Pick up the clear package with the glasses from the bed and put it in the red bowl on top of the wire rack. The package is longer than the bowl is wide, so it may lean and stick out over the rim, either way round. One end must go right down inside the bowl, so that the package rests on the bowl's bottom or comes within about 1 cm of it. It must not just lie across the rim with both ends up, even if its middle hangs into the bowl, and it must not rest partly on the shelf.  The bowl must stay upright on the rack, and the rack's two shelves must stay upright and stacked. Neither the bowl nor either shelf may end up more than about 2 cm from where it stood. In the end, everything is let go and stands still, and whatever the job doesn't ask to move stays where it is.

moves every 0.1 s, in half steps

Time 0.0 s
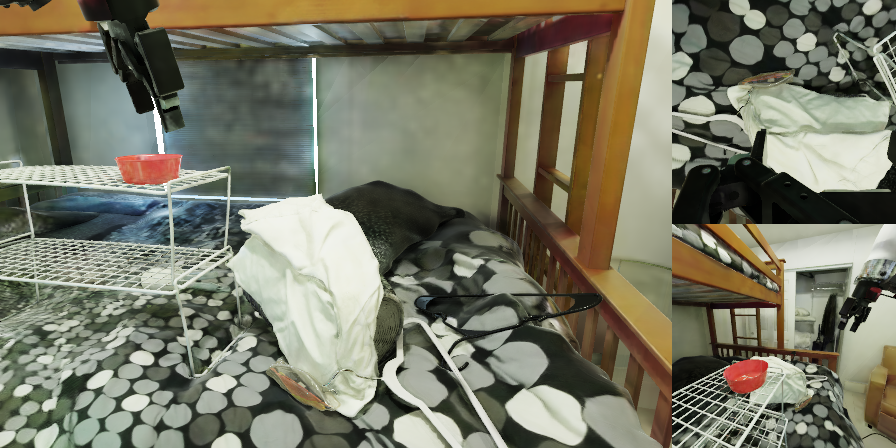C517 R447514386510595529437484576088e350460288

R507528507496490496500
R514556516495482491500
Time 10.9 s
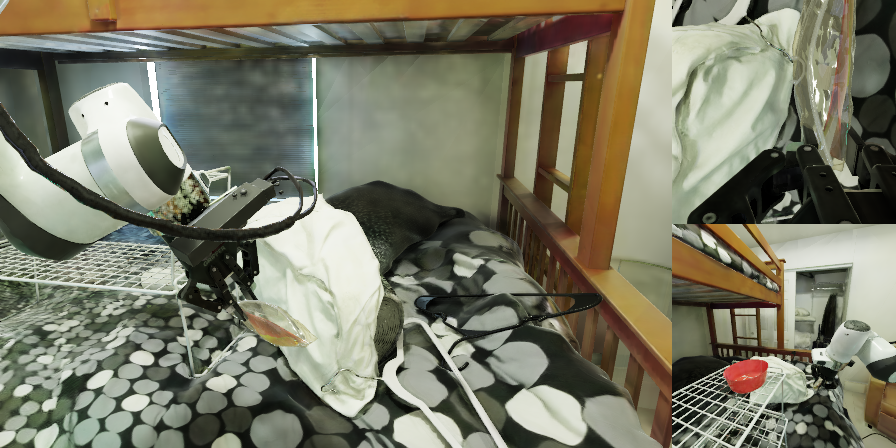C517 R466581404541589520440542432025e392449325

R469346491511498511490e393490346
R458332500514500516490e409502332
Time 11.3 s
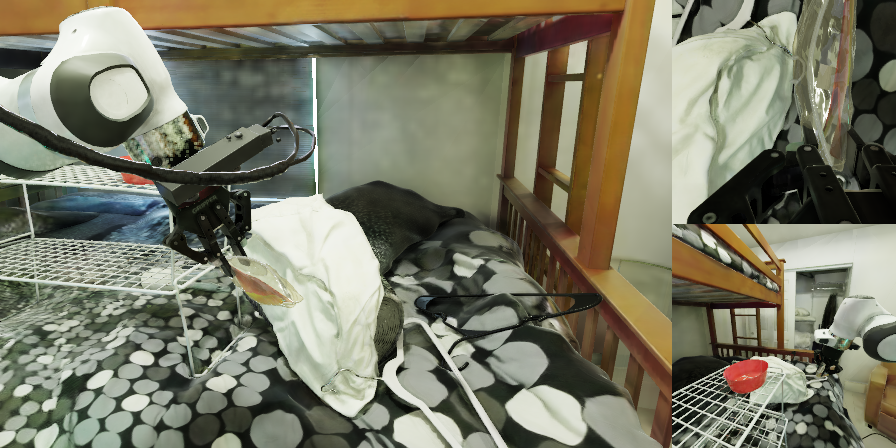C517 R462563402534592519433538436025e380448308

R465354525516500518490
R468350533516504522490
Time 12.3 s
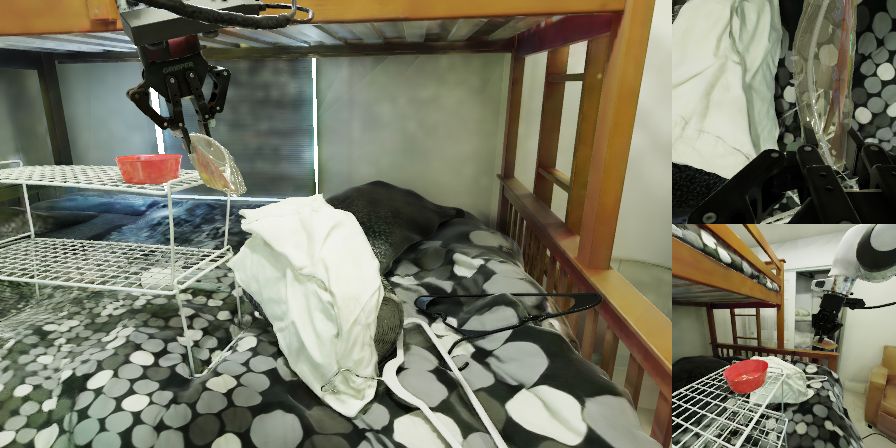C517 R449521412511596525417523449025e378451294

R448388597515510528490
R449400603515510526490
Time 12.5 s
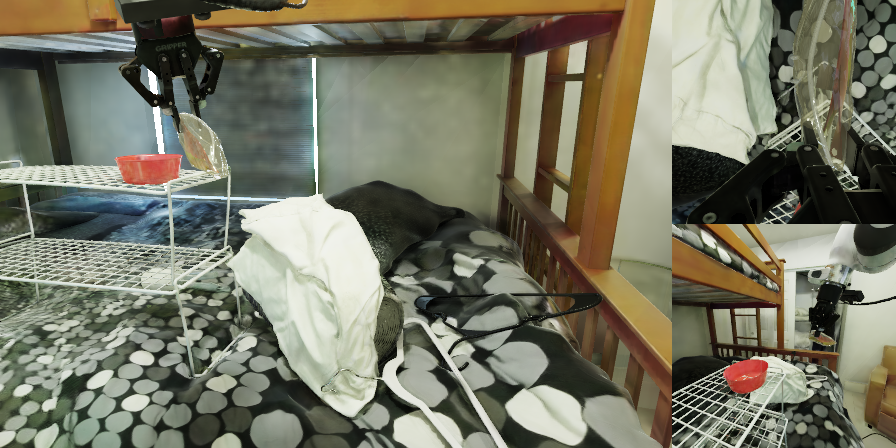C517 R445515416505596527414518453025e379450296

R451412603514508524490
R463432585510504517490
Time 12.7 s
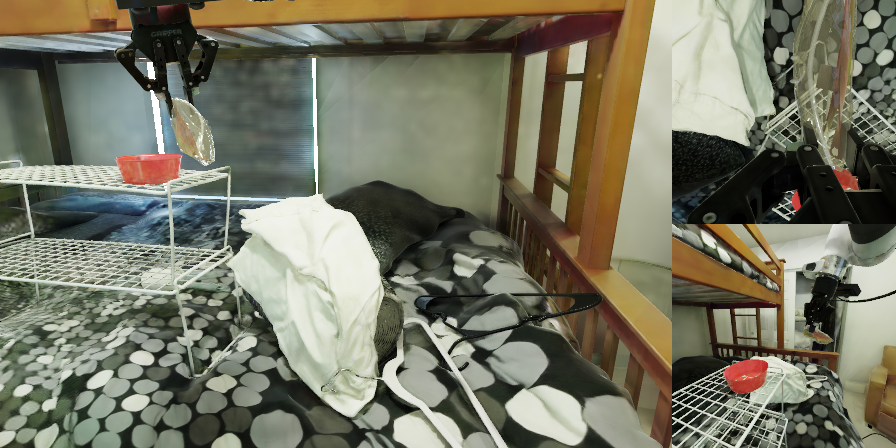C517 R441511422501596529412514455025e381450298

R463440587510504517490
R458442590512506517490
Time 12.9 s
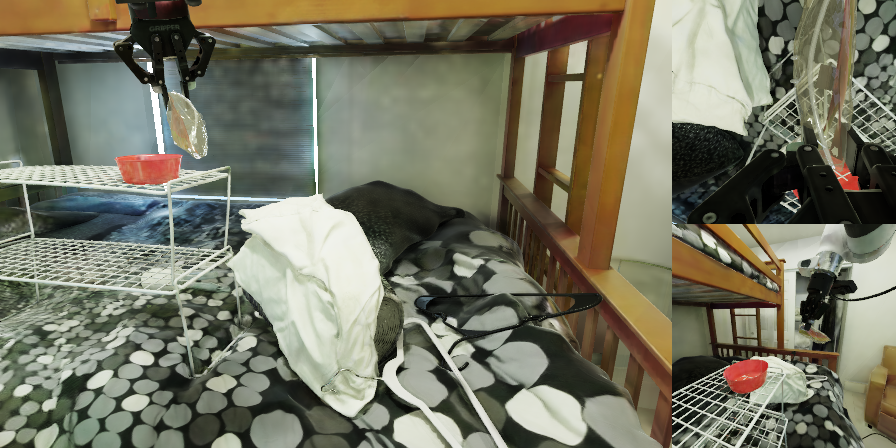C517 R440510425499596529411512456025e382449301

R449440599512506519490
R459444584512504515490
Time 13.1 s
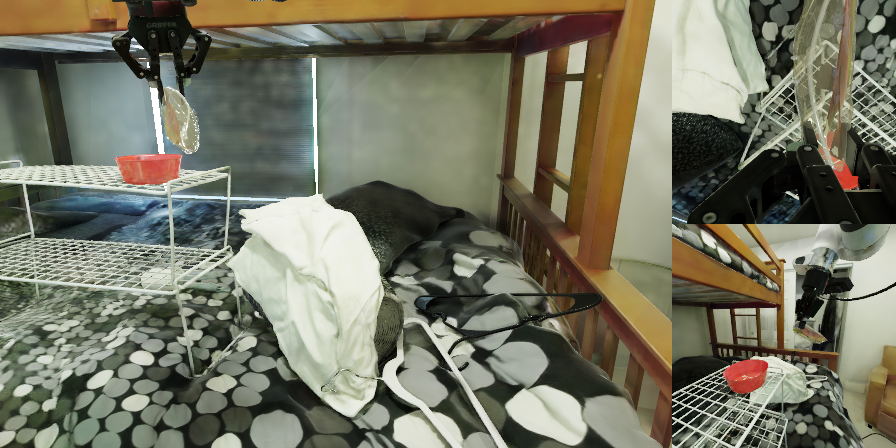C517 R435507431495595530409508459025e383449304

R457448588510504515490
R452452592512504515490
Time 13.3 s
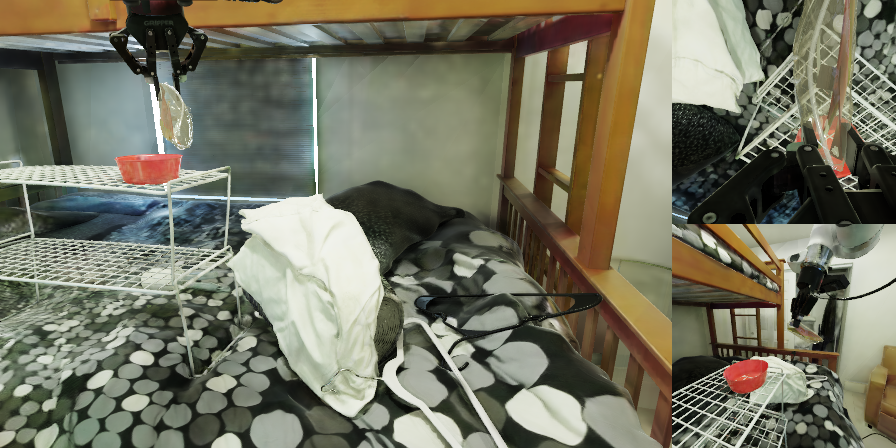C517 R432506436492595531408505461025e383448307

R445454601512504517490
R457456586512502515490
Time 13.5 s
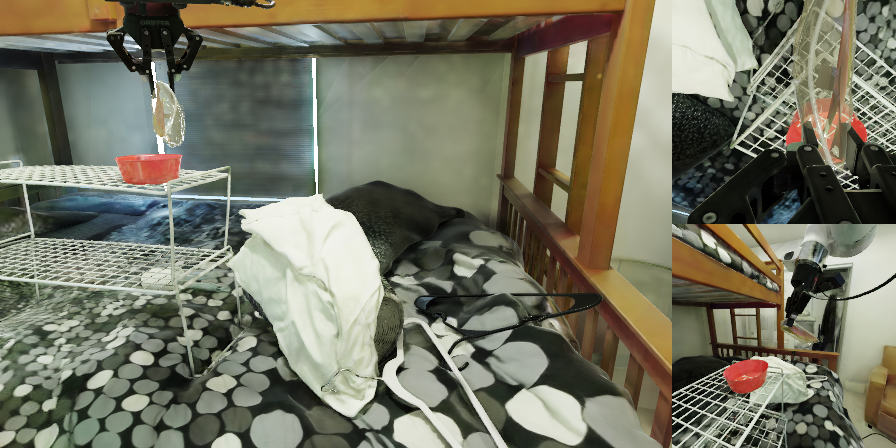C517 R429506439490594532407503462025e384448310

R456460590511502513490
R454462594513504513490
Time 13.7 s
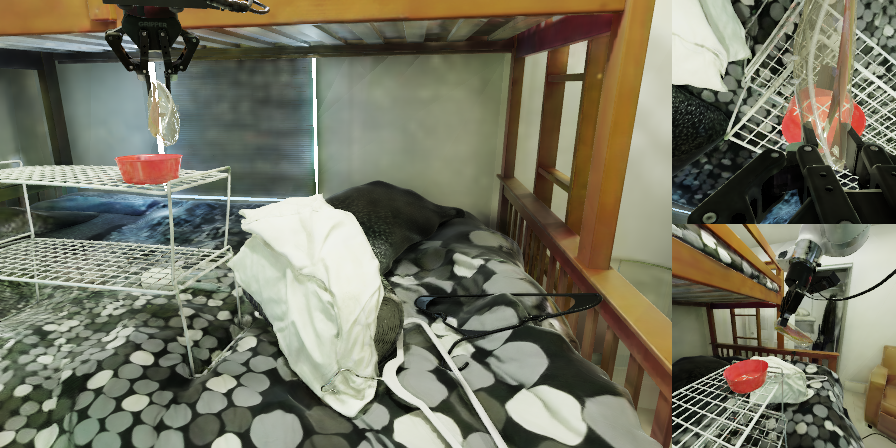C517 R426505445487594532407499464025e385448314

R447462603513504513490
R457464588513502511490
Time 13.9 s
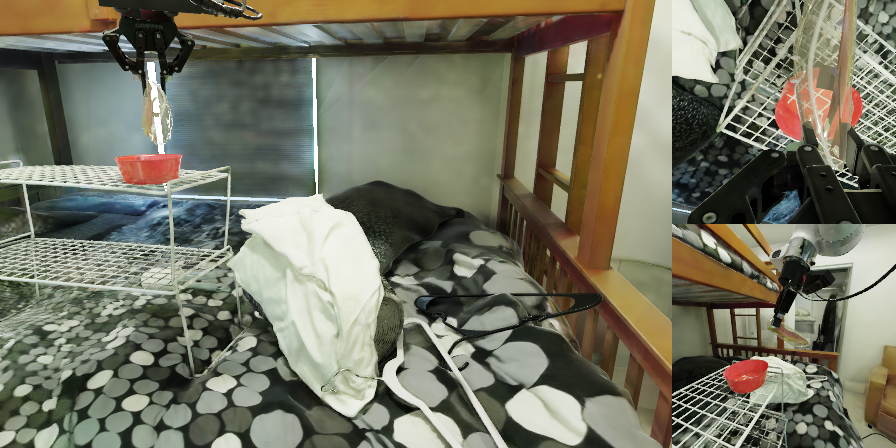C517 R422506450484593533406496465025e385448317

R458464590513502509490
R463464589513502507490
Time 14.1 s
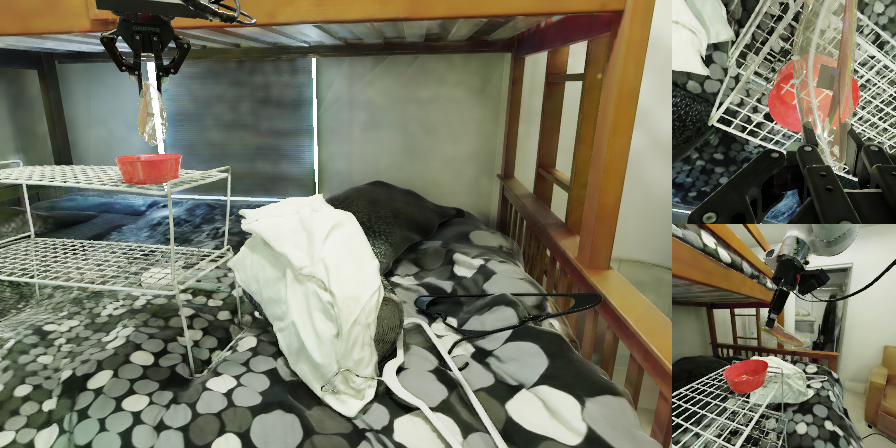C517 R419506454482593532406494466025e386448320

R463462589514502505490
R465462587516502504490
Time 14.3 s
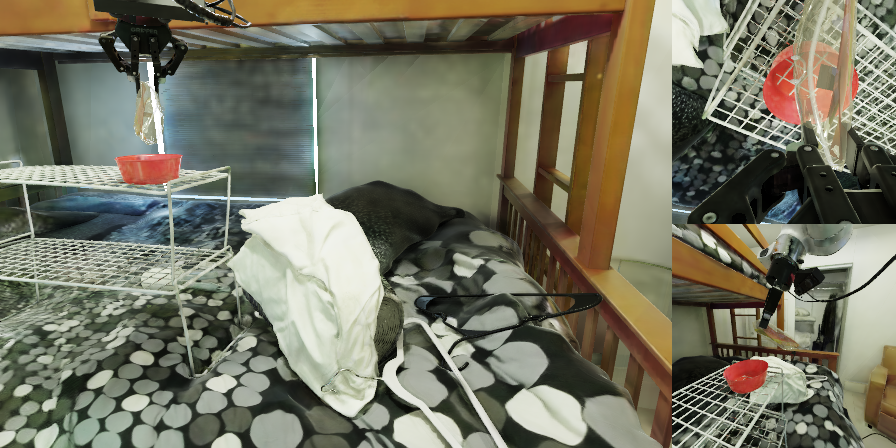C517 R416506457482593532406493467025e386448323

R470462579516500504490
R475462570516500504490
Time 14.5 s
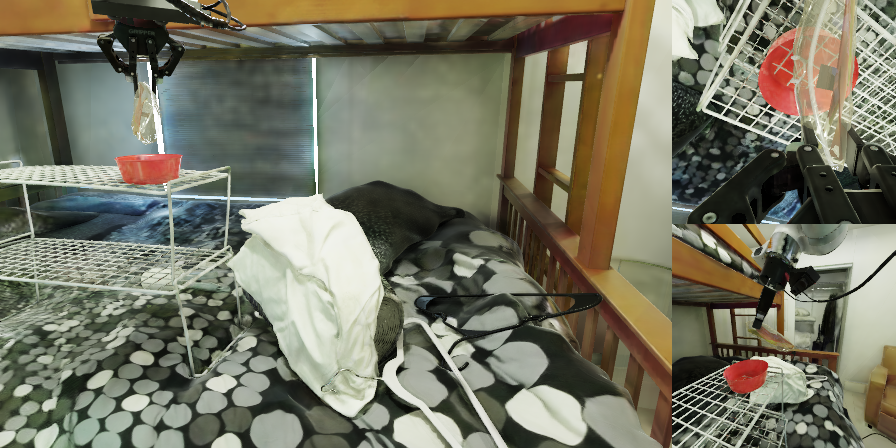C517 R414506461481593533406493467025e386448325

R481462562514500501490
R484462559514500501490
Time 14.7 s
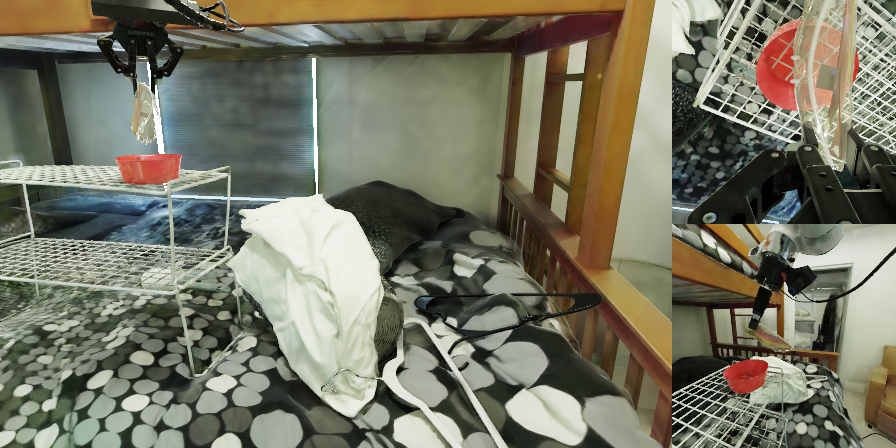C517 R413506463481593533406493467025e387449327

R484462555514498501490
R484462555514498501490
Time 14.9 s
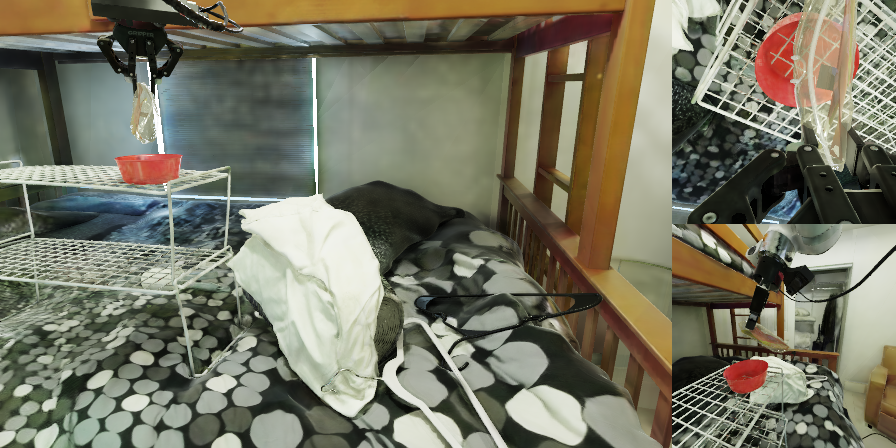C517 R412506464481593533406492467025e387449328

R482462552514498501490
R483462550514500501490
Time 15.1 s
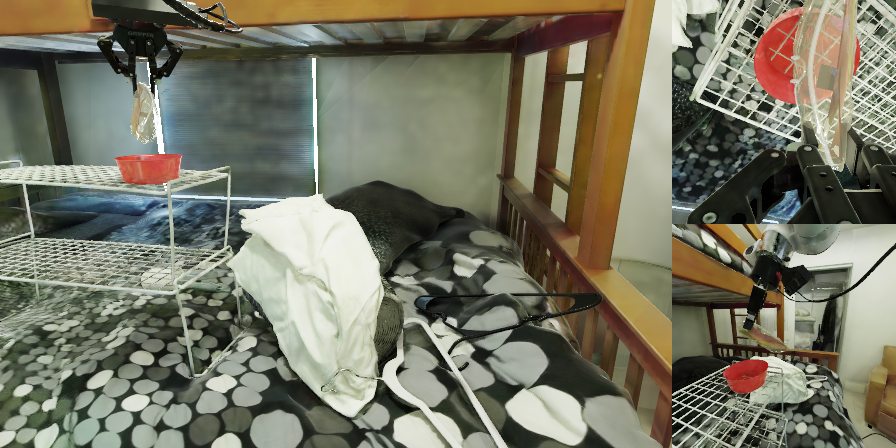C517 R412506465481593533406493467025e387449329

R485462547514500501490
R490462541514500501490
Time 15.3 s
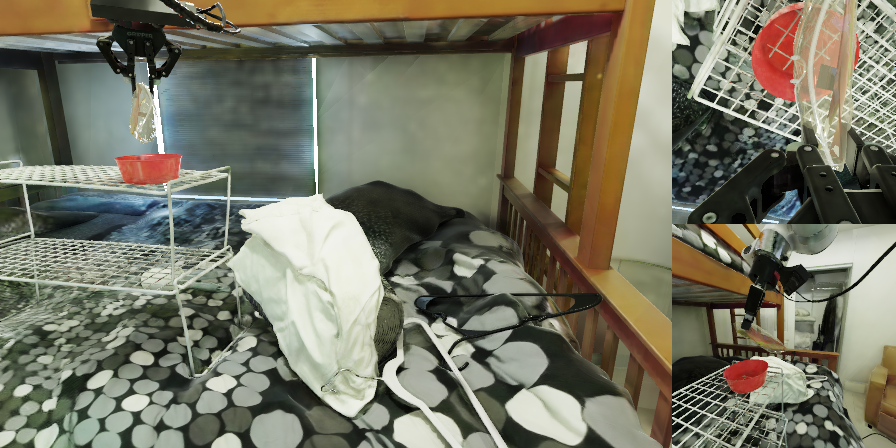C517 R411506466481593533406492467025e387449330

R492460537514498501490
R494460536514498501490
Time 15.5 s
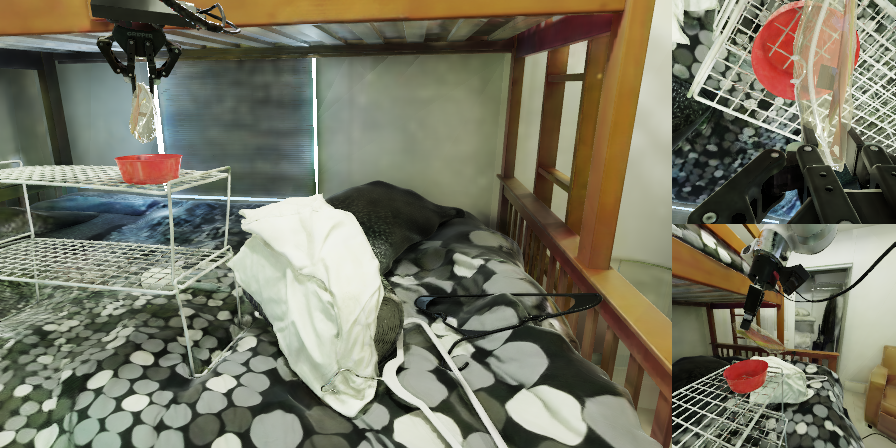C517 R411506467481592533406492467025e387449330

R494462534514498501490
R495468530512498501490
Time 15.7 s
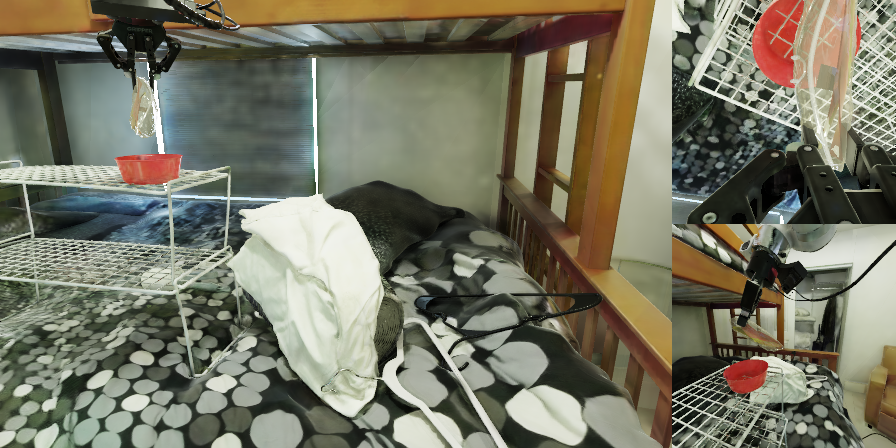C517 R410504468481592535406493467025e387449330

R496480520508498499490
R499492510
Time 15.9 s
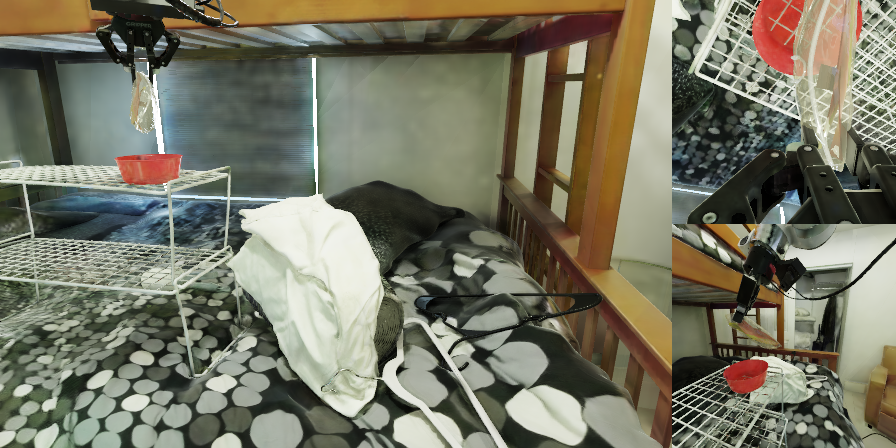C517 R410501471481591538406494467025e387449331

hold
R504502498
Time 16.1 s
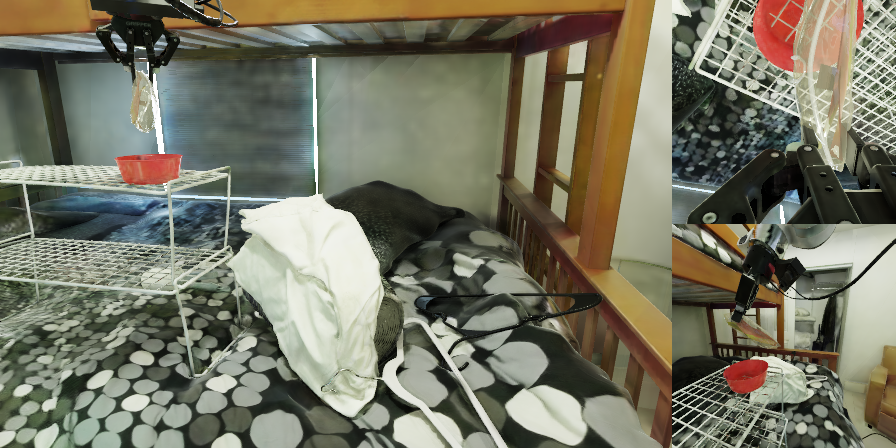C517 R410501471481590538406494467025e387449331

R504502496
hold
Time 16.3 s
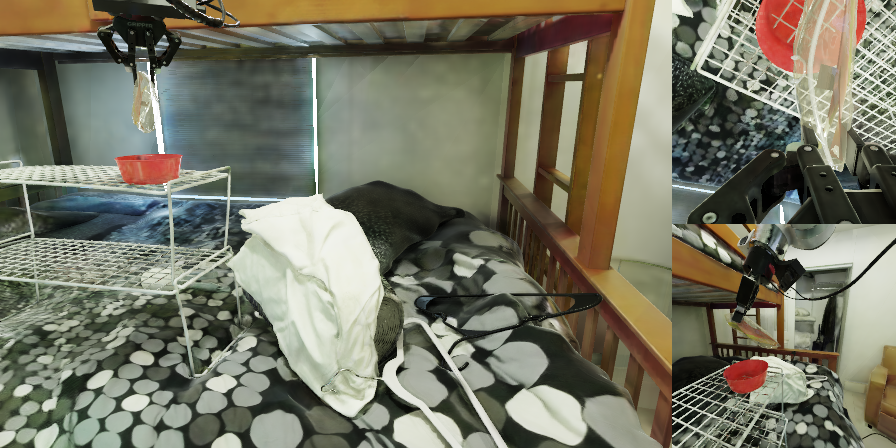C517 R410501471481590538406494466025e387449331

hold
hold
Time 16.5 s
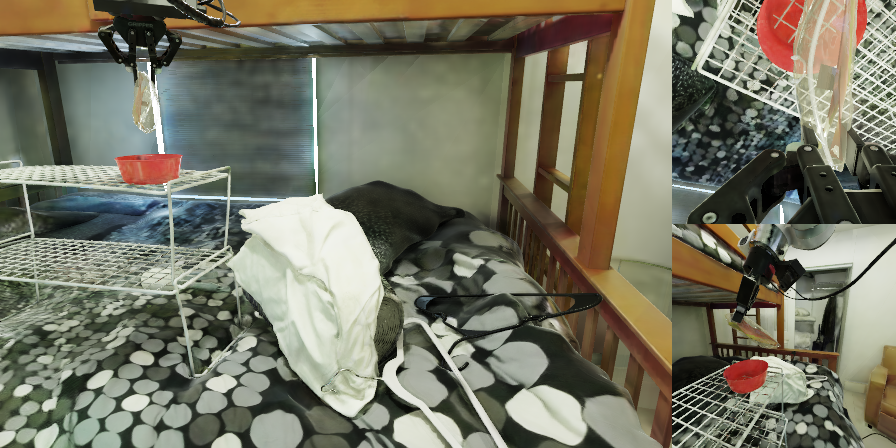C517 R410502471481590538406494466025e387449331

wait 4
R488508515
R477518532502498500490
R467532551504498500490
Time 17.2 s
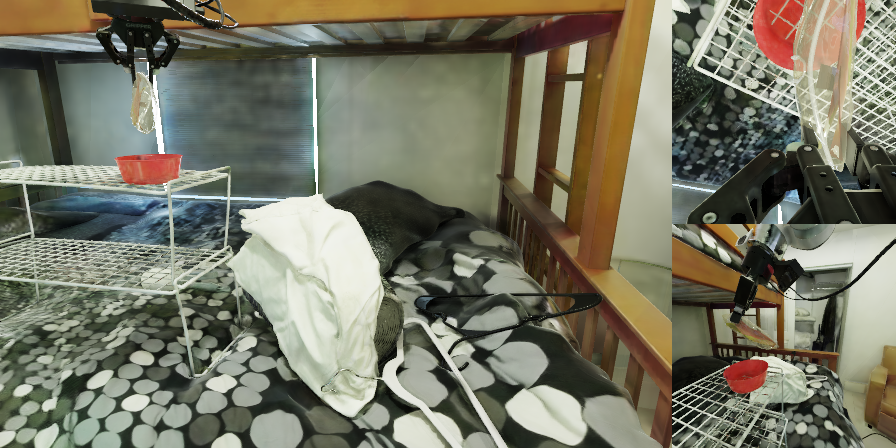C517 R408502473481590539406495465025e387450332

R461544566504496500490
R463562563504496500490
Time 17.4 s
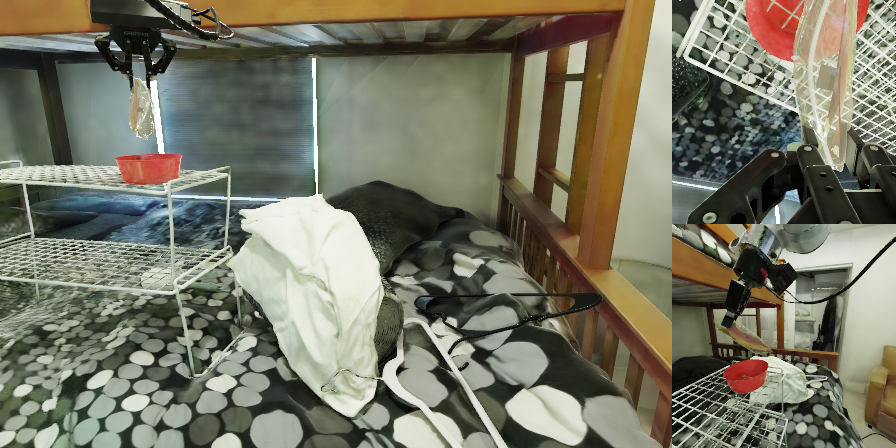C517 R405505477480590540407495464025e387450334

R470570555504494500490
R484554539
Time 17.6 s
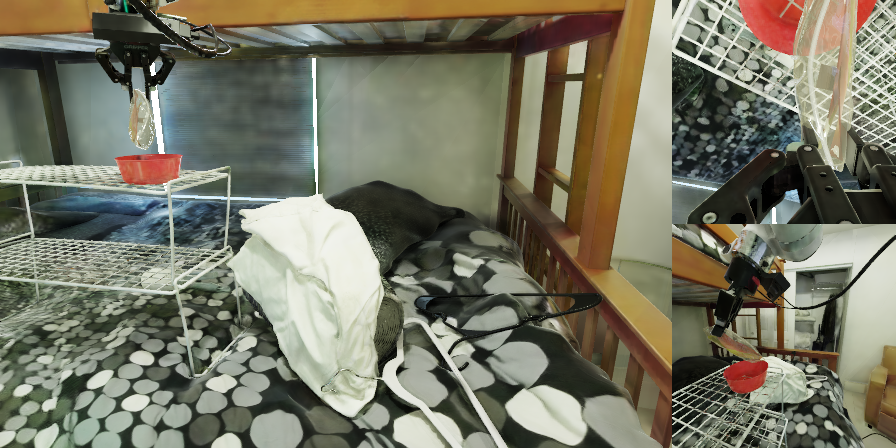C517 R403509480479589540407495463025e387451337

R492552521
R497546510504498498490
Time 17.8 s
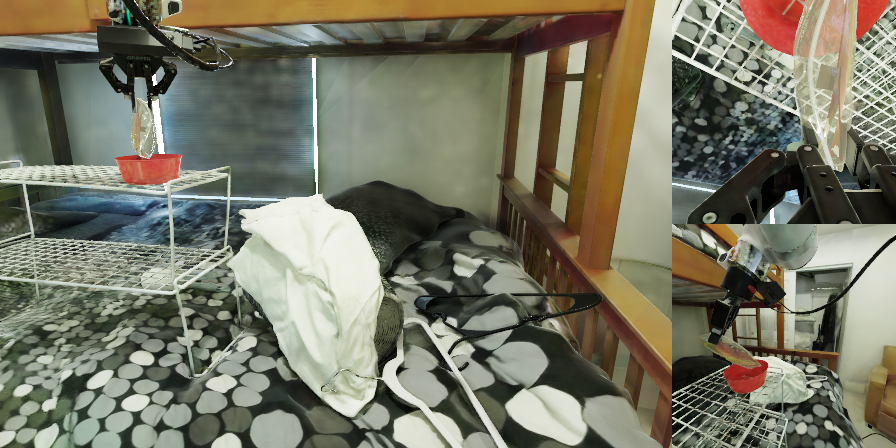C517 R403514483479589540407495462025e387452340

R496542502
R494540497
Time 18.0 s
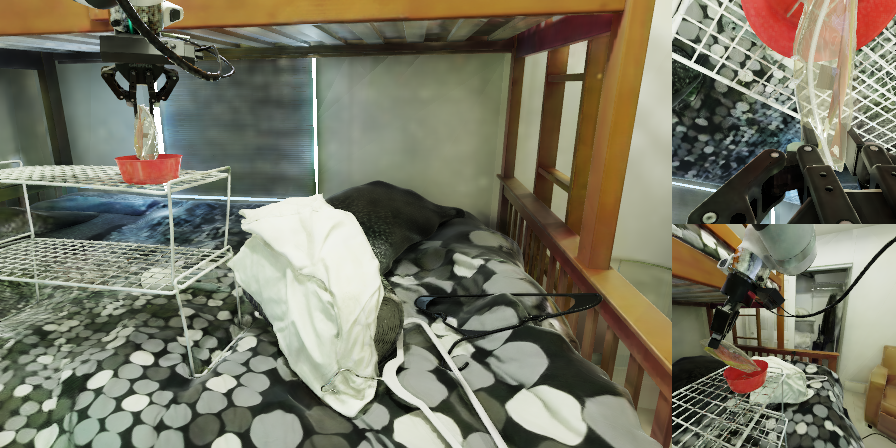C517 R403517483479589541407496462025e387452340

R494536495502496500490
R494530495
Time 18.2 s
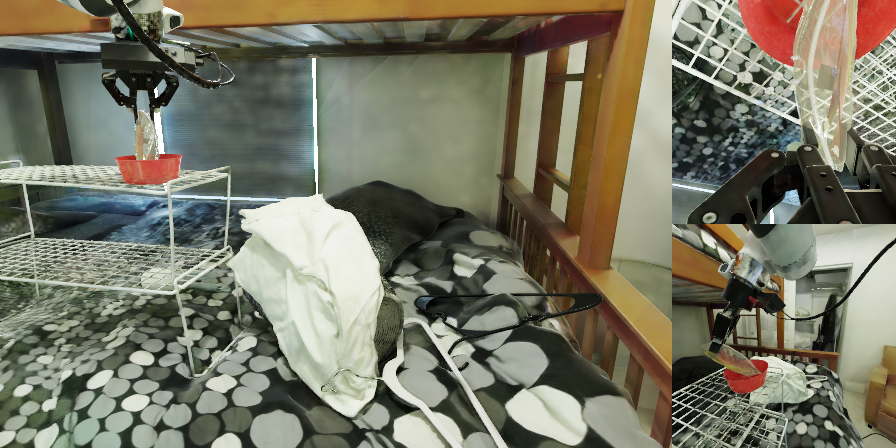C517 R403520483479589541408496462025e387452340

R494526497
R496520498
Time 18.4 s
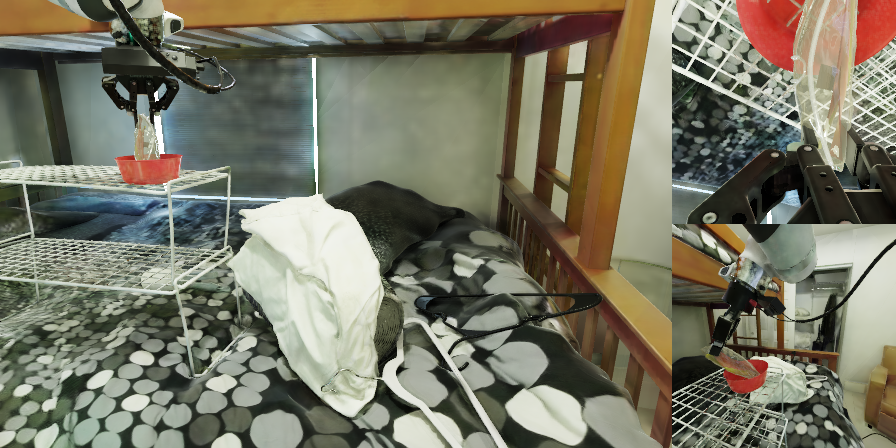C517 R403521483479589541408496461025e387452340

R496520498
R496520500
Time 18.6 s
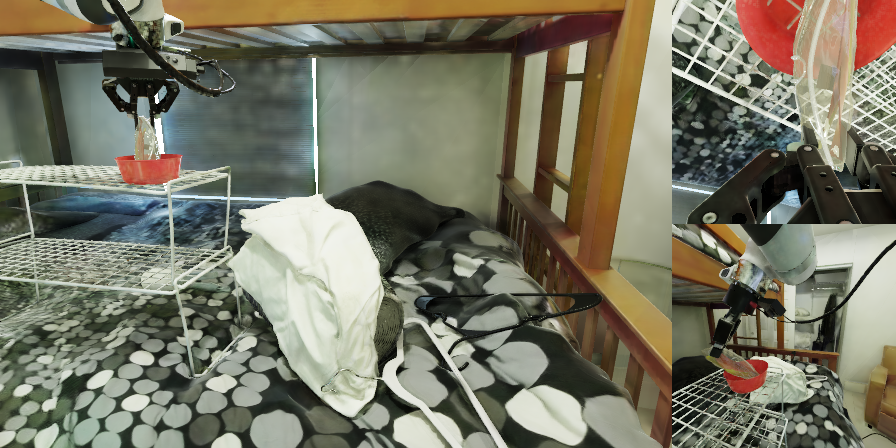C517 R403522483479589541408496461025e387452340

R496522500
R496520500
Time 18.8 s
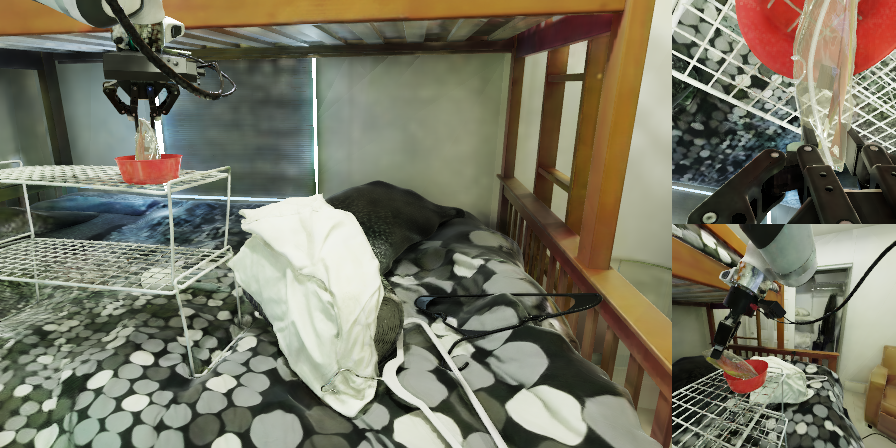C517 R403524483479589541408496461025e387452341

R496514500
R494510499
